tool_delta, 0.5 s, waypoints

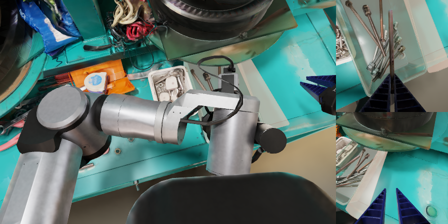R 338 590 253, -49 64 59, 77 0 63, 21. L 158 647 166, 22 91 35, 98 -22 -5, 8. Camera 752, 0 96 28, 100 0 0

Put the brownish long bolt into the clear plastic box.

R500500500500500500501 L551471567501500499492
